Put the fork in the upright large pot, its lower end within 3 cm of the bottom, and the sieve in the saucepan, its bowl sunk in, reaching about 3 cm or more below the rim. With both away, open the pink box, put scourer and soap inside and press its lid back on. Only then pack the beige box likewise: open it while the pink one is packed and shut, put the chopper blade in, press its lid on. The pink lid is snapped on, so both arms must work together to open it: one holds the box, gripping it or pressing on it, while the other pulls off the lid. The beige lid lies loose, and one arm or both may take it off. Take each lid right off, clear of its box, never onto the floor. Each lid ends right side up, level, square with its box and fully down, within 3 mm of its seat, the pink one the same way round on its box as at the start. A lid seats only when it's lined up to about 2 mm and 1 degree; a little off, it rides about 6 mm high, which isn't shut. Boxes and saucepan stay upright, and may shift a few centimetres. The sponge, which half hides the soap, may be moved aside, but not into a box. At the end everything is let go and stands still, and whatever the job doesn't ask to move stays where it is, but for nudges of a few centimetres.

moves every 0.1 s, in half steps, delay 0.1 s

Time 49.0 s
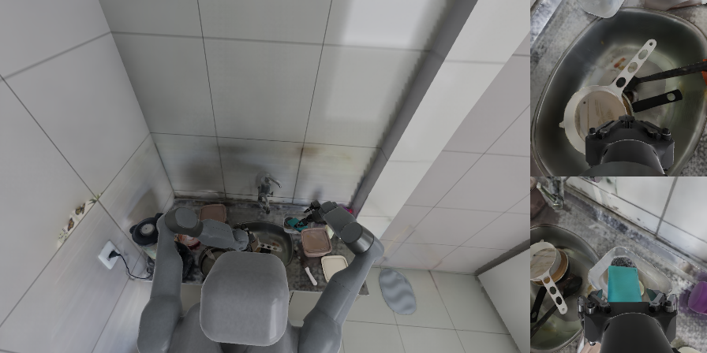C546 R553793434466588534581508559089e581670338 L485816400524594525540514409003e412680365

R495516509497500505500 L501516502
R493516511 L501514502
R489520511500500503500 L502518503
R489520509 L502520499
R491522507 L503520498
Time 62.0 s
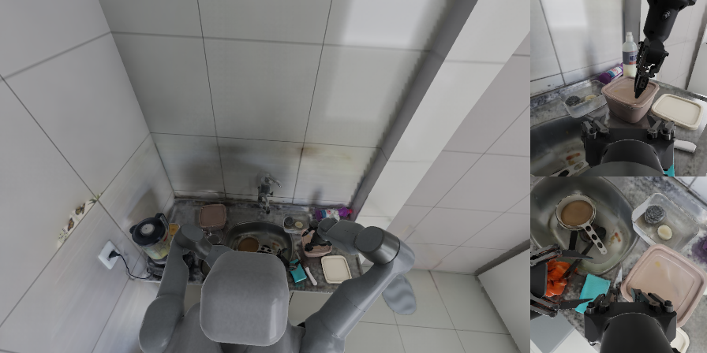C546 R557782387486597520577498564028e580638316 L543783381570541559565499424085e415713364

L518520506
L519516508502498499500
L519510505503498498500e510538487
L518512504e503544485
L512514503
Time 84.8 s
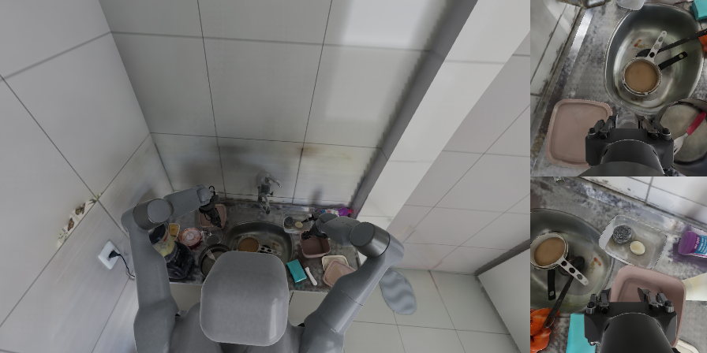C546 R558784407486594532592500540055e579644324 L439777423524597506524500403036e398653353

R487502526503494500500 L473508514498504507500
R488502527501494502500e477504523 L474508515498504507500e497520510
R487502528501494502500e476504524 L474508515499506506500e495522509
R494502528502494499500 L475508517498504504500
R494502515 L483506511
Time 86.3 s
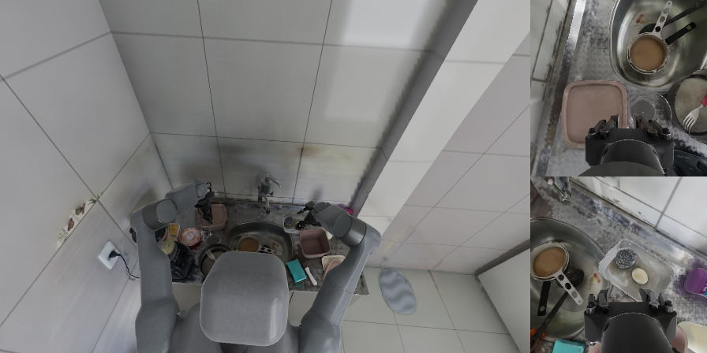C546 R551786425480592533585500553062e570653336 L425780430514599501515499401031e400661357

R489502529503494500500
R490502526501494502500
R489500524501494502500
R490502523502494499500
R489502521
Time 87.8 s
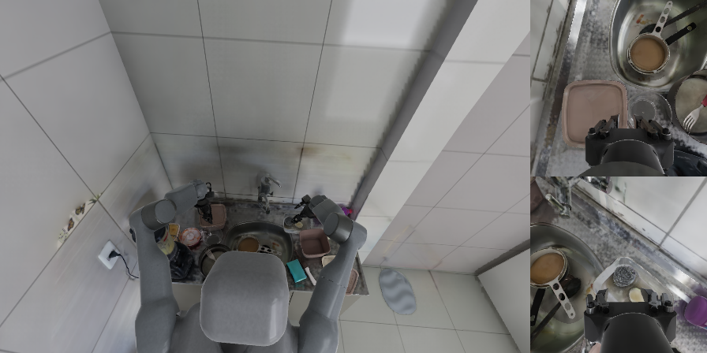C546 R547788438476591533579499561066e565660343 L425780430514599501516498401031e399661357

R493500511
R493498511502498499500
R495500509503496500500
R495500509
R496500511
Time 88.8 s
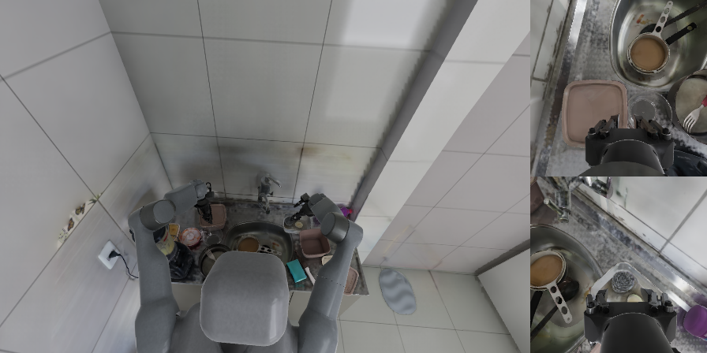C546 R546788441475591534578498563066e564663345 L425780430514599501516498401030e398662357

hold
hold
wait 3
R497512502
R495522507500504500500
R492530509498506501500
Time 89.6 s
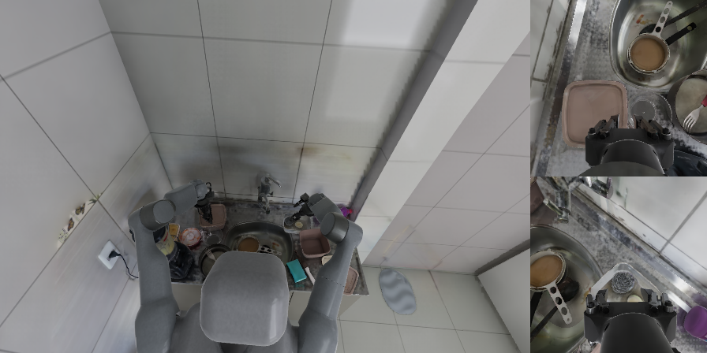C546 R545789442475591534578498563066e563664346 L425780430514599501516498401030e398662357

R491530507498506501500
R493526508500506500500
R492526506
R491528507500504500500
R492530509500506500500
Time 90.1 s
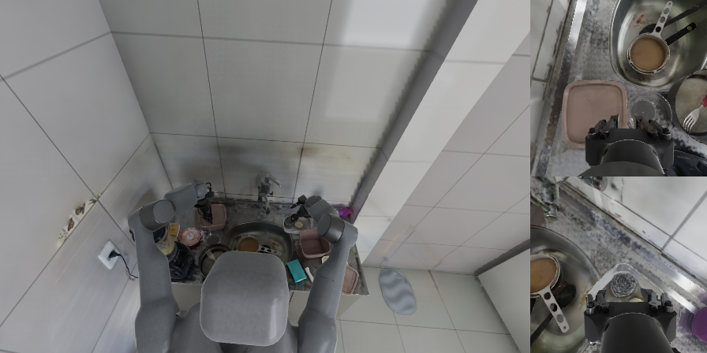C546 R544795444476591535581498559066e562669348 L425780430514599501516498401030e398662357

R491528507
R491528507
R492528509e501532507
R492530509e502534506
R493530511
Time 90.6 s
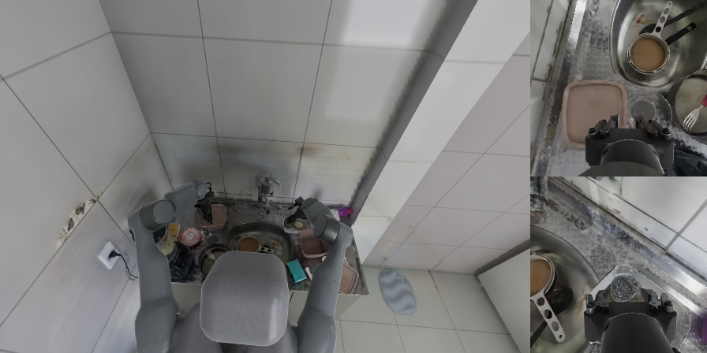C546 R541802446477591535582498558066e560675350 L425780430514599501516498401030e398662357

R499530508
R495526507
R494516502498500501473
R496506501498500501473
R498500501500502500481
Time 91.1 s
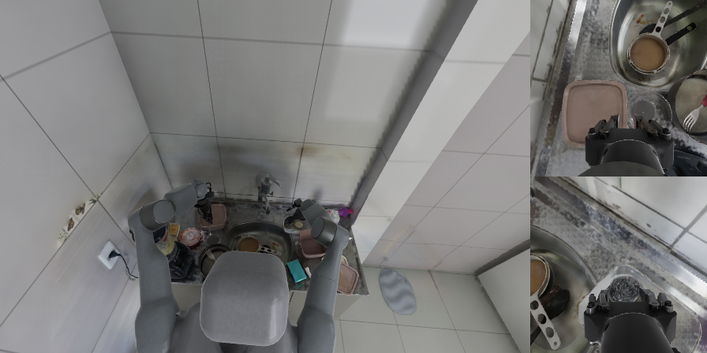C546 R541807448477591535582499557052e559680352 L425780430514599501516498401030e398662357

R498500501500500500495
hold
hold
hold
hold
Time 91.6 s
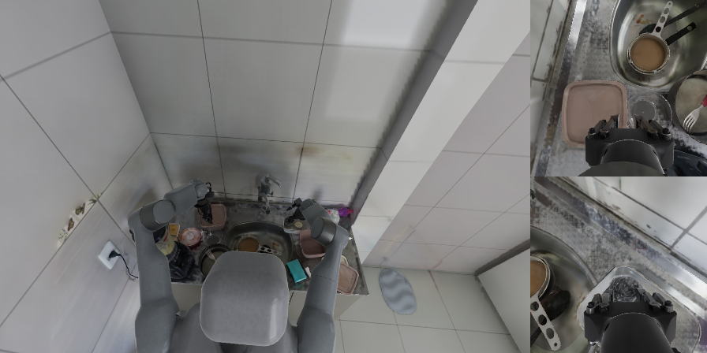C546 R540807448477591535582499557043e559680352 L425780430514599501516498401030e398662357

hold
R502490499
R502478499
R504468499
R506464501
R507468499
R506468501
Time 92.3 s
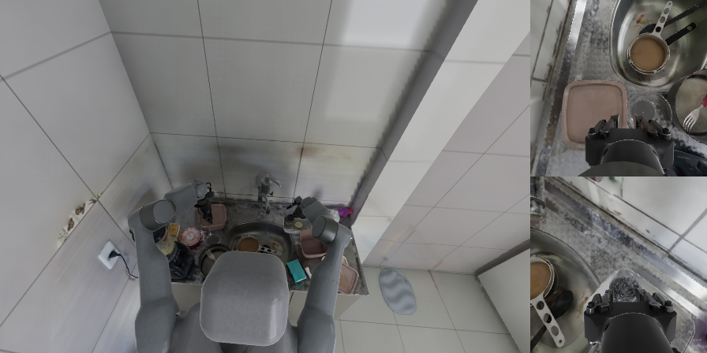C546 R540802447477591535582499558043e560676351 L425780430514599501516498401030e398662357

R507468499
R507466499
R507466499
R507466499
R507466499
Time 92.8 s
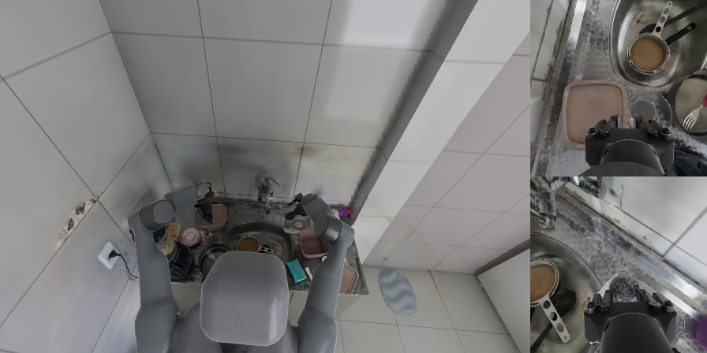C546 R540795447477591534582499558043e561671349 L425780430514599501516498401030e398662357

R507466499
R506468501
R512472493
R518478484
R521480481500498500500
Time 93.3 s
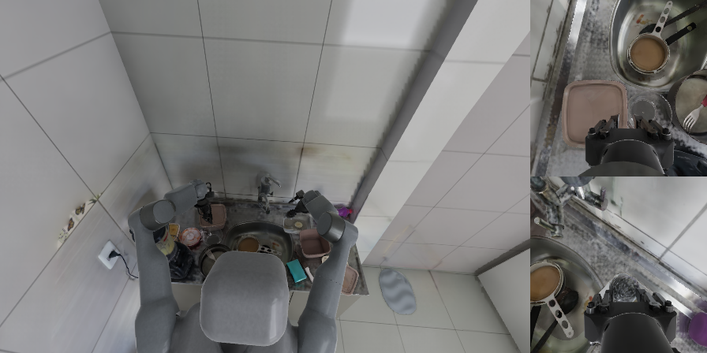C546 R541788446477591534582499558043e562666347 L425780430514599501516498401030e398662357

R521480481
R519480482
R520480480500498500500
R520480480
R514484489
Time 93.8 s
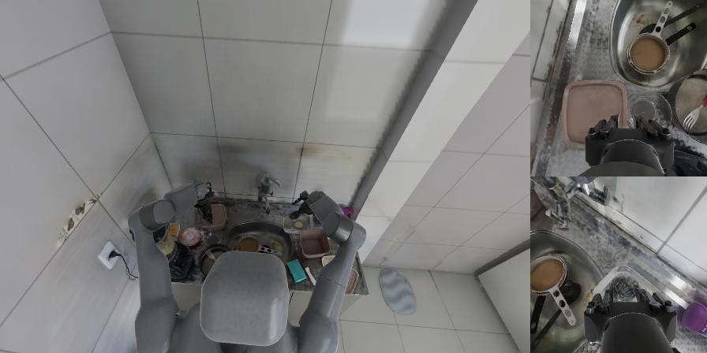C546 R545784441476591534580499560043e565661343 L425780430514599501516498401030e398662357

R514492486
R517496479500498500500
R521498475e507484487
R523498477500498500500e507484487
R521498475500496500500
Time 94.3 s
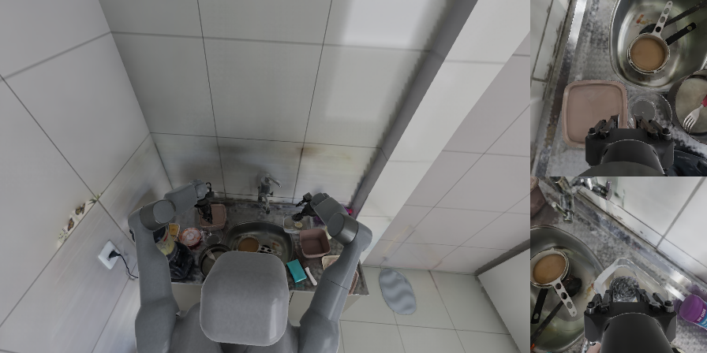C546 R549783436476591533579499561043e568657341 L425780430514599501516498401030e398662357

R520498474
R521498475500498500500
R521498475
R520496477500498500500
R520498474
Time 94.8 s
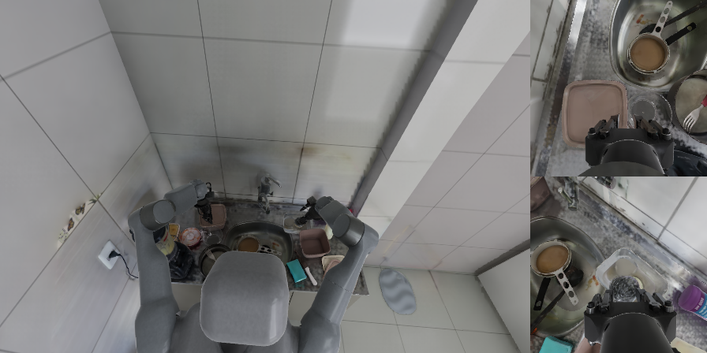C546 R553783430475591532577499563043e571654337 L425780430514599501516498401030e398662357

R519498475500498500500
R520498474
R521496475500496500500
R521498475
R521498475
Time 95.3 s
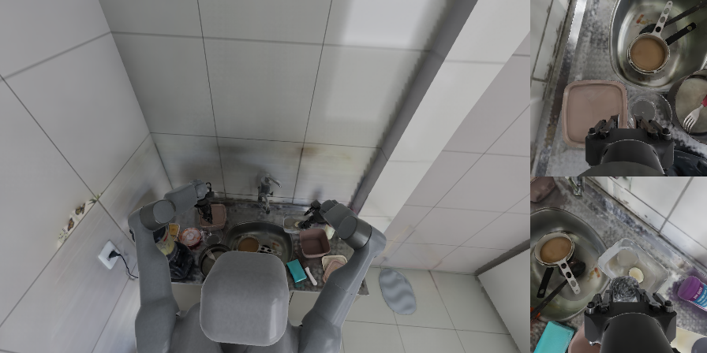C546 R557783424475592531575498566043e574652334 L425780430514599501516498401030e398662357

R519498475500498500500
R520498477
R520498477500498500500
R520498474500498500500
R519498475500498500500
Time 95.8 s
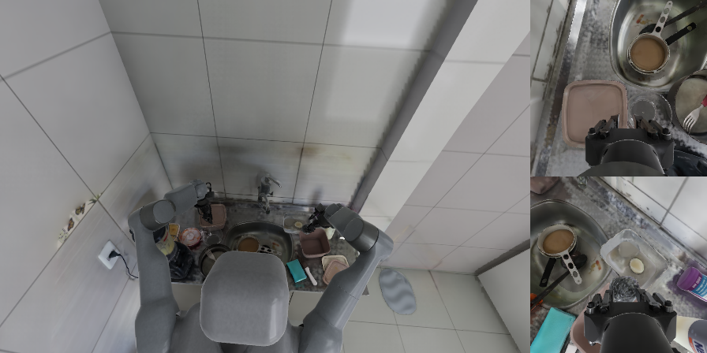C546 R562783418475592530574498567043e577650330 L425780430514599501516498401030e398662357

R515498478498498501500
R515498480e524502481
R515498483500498500500e525502480
R509498485
R509496488
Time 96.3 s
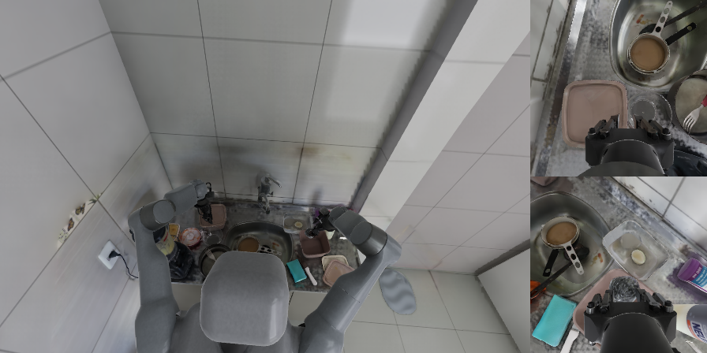C546 R566783412475592529572498569043e581650326 L425780430514599501516498401030e398662357

R509496488501498502500
R508498491
R508500491
R508498491
R507498489e519504485
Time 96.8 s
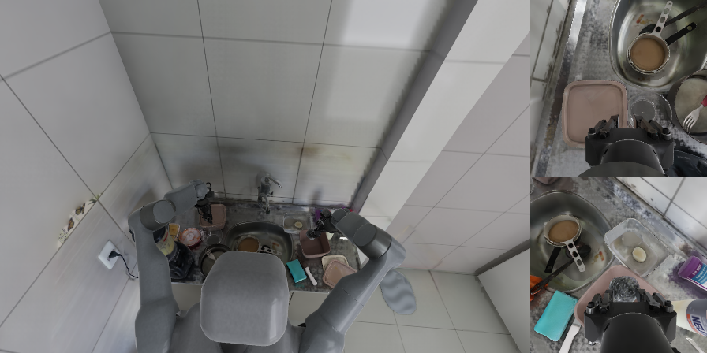C546 R567783410474592529572498570043e583649324 L425780430514599501516498401030e398662357

R505498491e520506484
R502498493501498502500
R505498493
R505498493
R507498492
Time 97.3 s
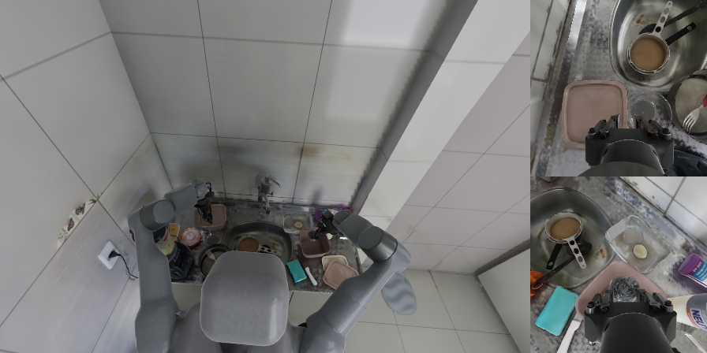C546 R569783408474592529571498571043e586650322 L425780430514599501516498401030e398662357

R507498492
R505498491
R507498489500498500500e519506485
R508498491e520508484
R500496497
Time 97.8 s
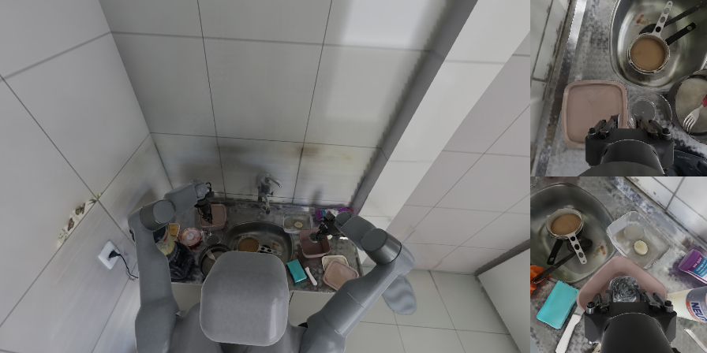C546 R571783406474592528570498571043e587650320 L425780430514599501516498401030e398662357

R499498498
hold
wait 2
R495510504
R492520506
R491530502
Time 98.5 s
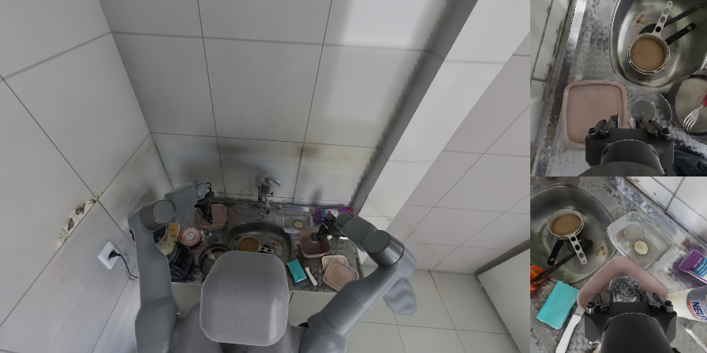C546 R570784406474592529570498571043e589651319 L425780430514599501516498401030e398662357

R491530505
R492520503
R492518503
R492524506
R491530505
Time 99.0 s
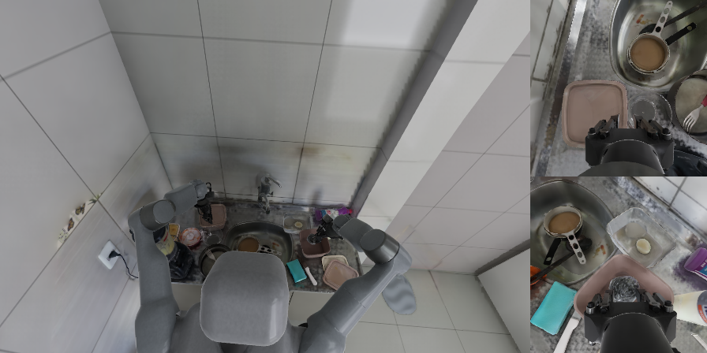C546 R569790406474592529570498571043e588654322 L425780430514599501516498401030e398662357

R491530505
R491530505
R491530505
R494520502
R494520502
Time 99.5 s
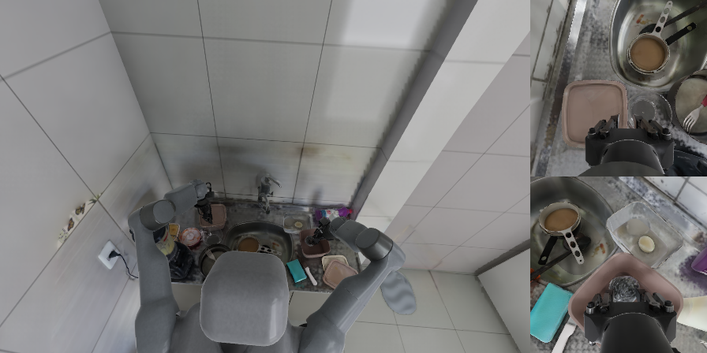C546 R567797407474592528570498571043e588659326 L425780430514599501516498401030e398662357

R494524505
R492530503
R494524502
R495524504
R495526504
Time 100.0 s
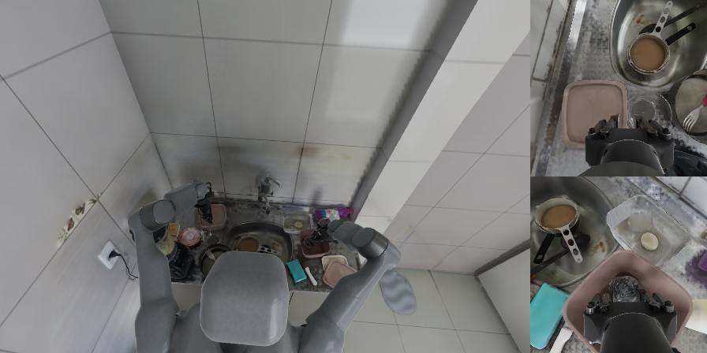C546 R566802408474592528570498571043e587662329 L425780430514599501516498401030e398662357

R495528504
R496516501498500501526
R498506501500500500526
R500500503500500500518
hold
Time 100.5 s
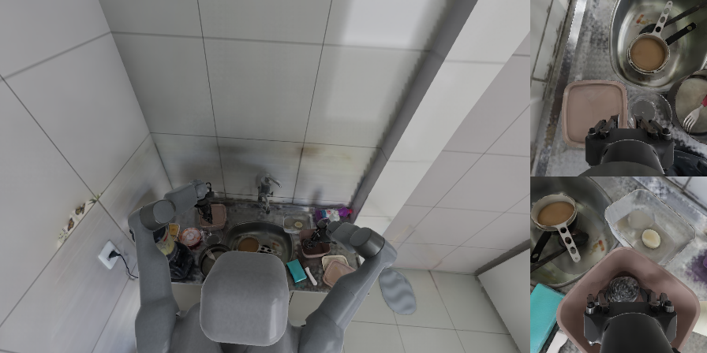C546 R566806408474592528570498571066e586665331 L425780430514599501516498401030e398662357

hold
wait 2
R499488498
R499476498
R502468499
R505472496e512486480
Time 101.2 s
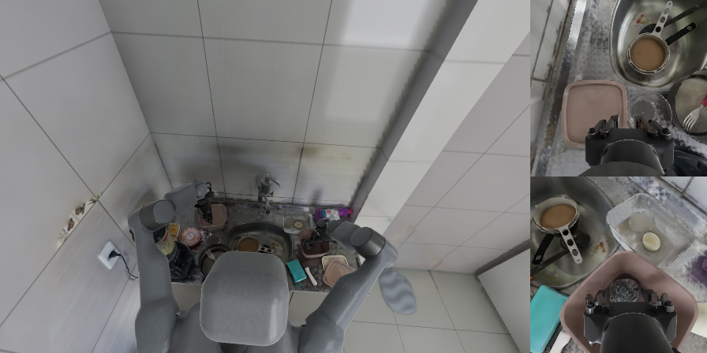C546 R565803408473592528570499571067e586663330 L425780430514599501516498401030e398662357

R506472495e514486479
R502468499
R503466500
R503468498
R506470495
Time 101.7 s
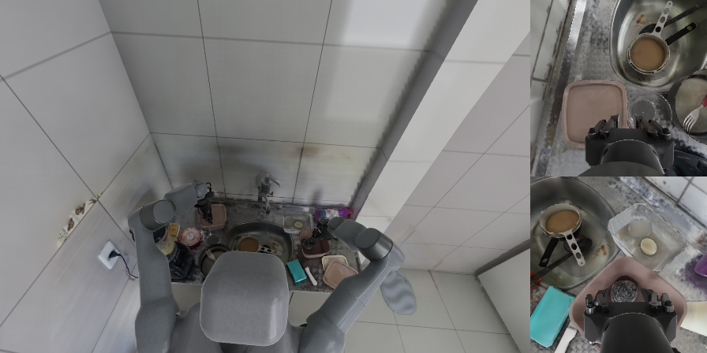C546 R565796408473592528570499571067e588659326 L425780430514599501516498401030e398662357

R505470496
R505472496
R504476505500498500500
R504478515500494500500
R506478523502494499500
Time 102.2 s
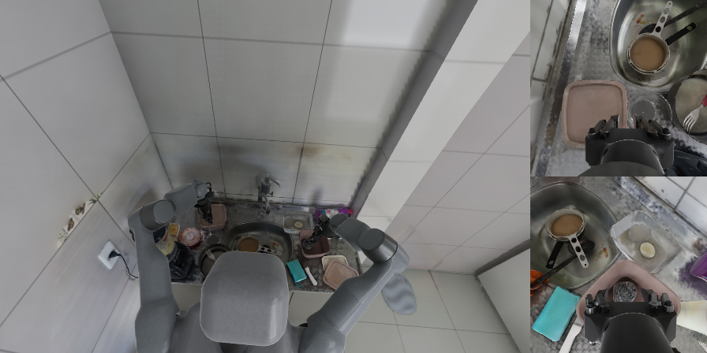C546 R565790408472592527569499572067e588655324 L425780430514599501516498401030e398662357

R503478526502494499500
R500478523500492500500
R502480522502492499500
R501490527503492500491
R499500528501492502491
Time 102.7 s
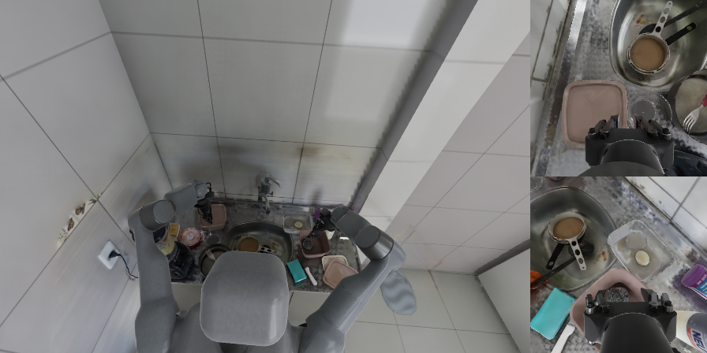C546 R566785413471592526565499576066e586655326 L425780430514599501516498401030e398662357

R501506530500492500494
R499506528500490500500
R499506531502490499500
R501508530502492499500
R498506527500492500500
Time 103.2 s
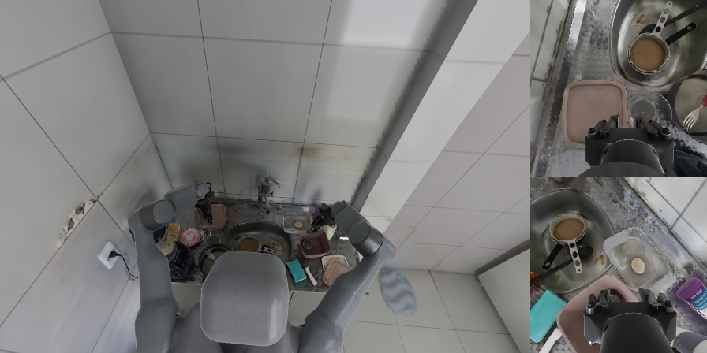C546 R565785421468591525559499581059e583660332 L425780430514599501516498401030e398662357

R501506527500492500494
R501506530502492499494
R500508526502492499500
R499506521500492500500
R500506520500494500500
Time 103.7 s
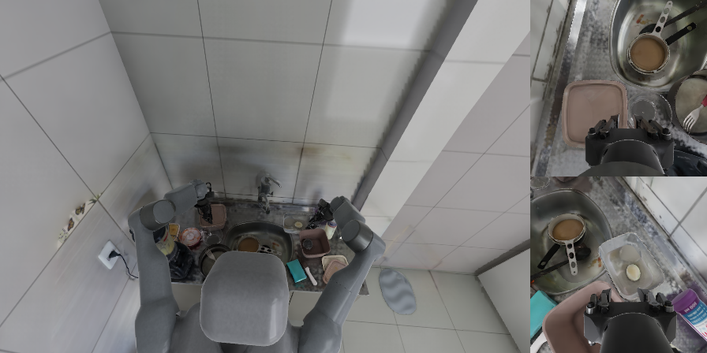C546 R565786427466591523553499585054e579665337 L425780430514599501516498401030e398662357

R500506520500494500500
R501506517
R501504517502496499500
R498502514502496499500
R499502511500496500500
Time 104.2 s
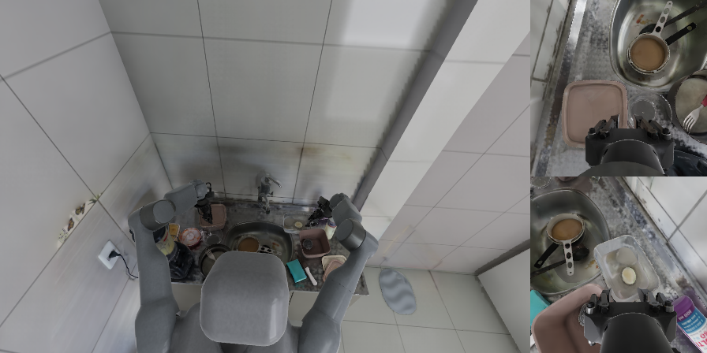C546 R565787432464591522549498587054e577670340 L425780430514599501516498401030e398662357

R500504510
R502504509500496500500
R499502508
R500502510
R500502510500496500500
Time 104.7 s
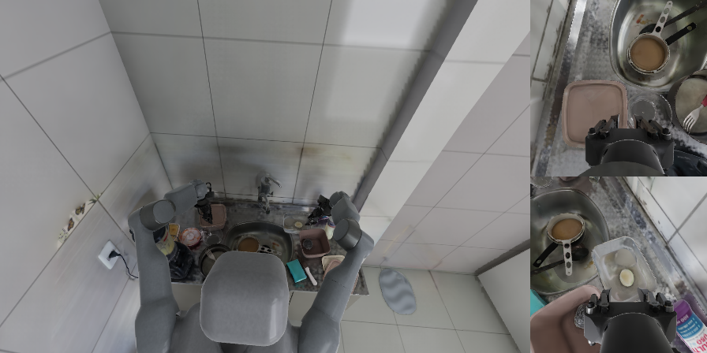C546 R565787434464591521547499588054e575673343 L425780430514599501516498401030e398662357

R499502511
R500504513
R497504510500496500500
R499502508
R500502510
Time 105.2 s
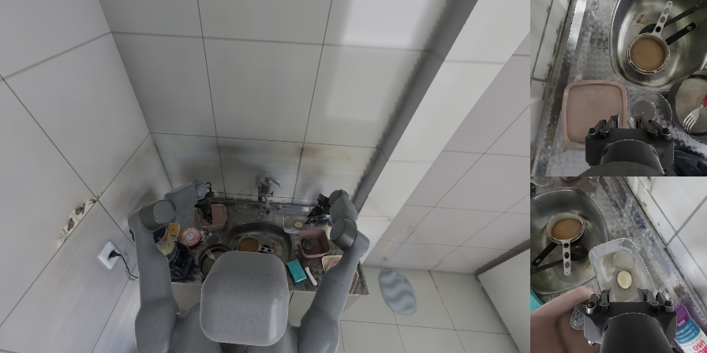C546 R564788436463591520544499590054e573677344 L425780430514599501516498401030e398662357

R500502510500498500500
R499502506
hold
hold
hold
